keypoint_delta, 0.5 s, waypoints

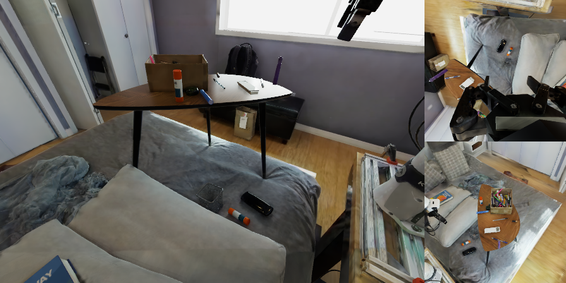R 249 14 385, -7 97 23, -44 18 -88, 84. Camera 241, 2 58 81, 100 -3 0

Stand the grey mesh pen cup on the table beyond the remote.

R404657527576503451484498543
